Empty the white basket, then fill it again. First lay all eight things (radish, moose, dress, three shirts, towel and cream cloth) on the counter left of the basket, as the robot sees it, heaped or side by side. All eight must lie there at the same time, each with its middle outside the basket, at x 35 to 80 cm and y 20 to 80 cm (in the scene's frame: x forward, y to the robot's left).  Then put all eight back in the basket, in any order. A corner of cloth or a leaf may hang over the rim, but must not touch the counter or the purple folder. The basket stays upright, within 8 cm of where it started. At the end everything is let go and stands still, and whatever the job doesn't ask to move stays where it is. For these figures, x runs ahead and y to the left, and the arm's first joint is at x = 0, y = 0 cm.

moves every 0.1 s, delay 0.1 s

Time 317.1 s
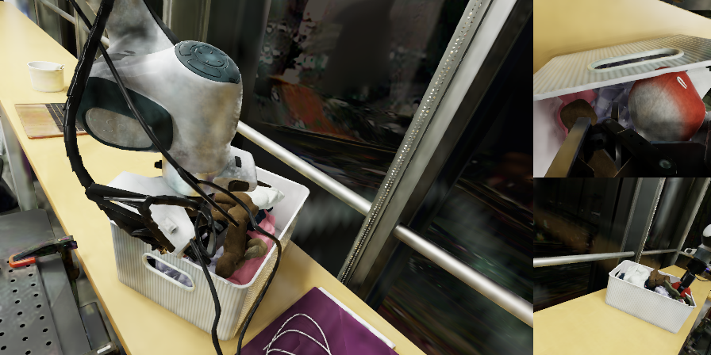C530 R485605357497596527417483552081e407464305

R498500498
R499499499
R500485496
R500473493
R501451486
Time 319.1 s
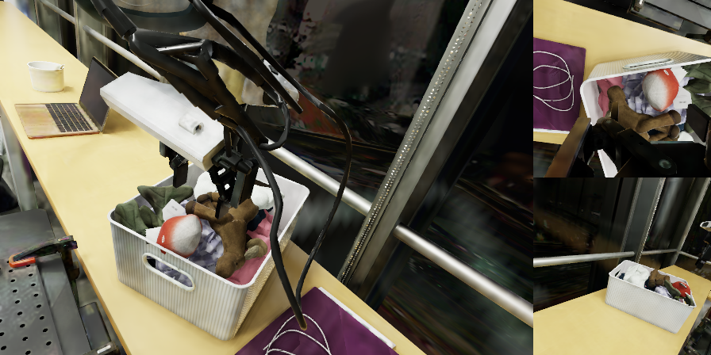C530 R491571342499599514416491554081e391457290

R500500503
hold
hold
hold
hold
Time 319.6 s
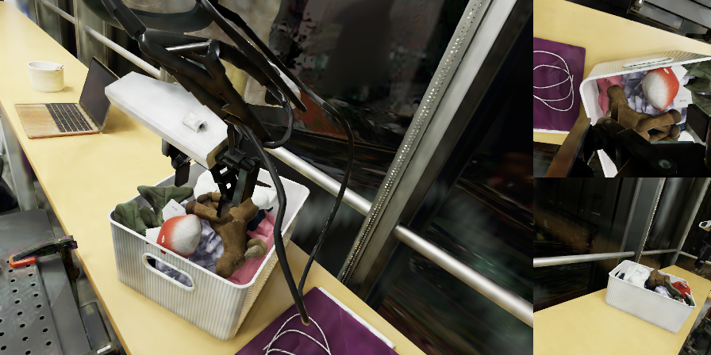C530 R492572343499599514416491554081e392458291

hold
hold
hold
hold
hold
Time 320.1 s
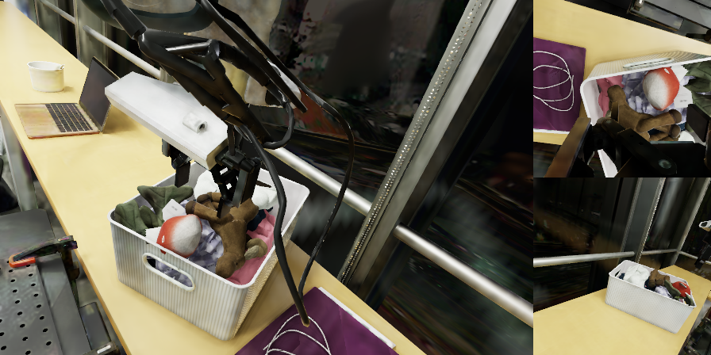C530 R492572343499599514417491554081e392458291

hold
hold
hold
hold
hold
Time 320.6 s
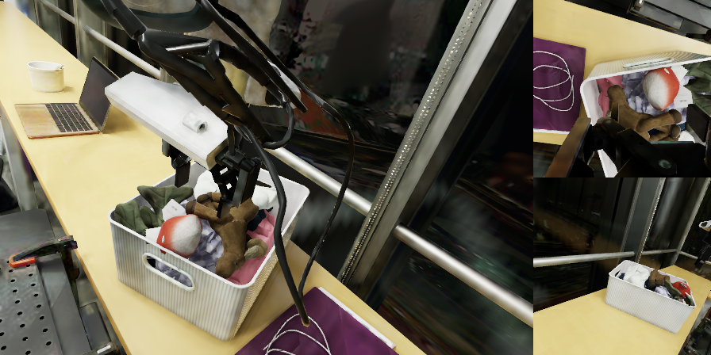C530 R492572343499599514417491554081e392458291

done
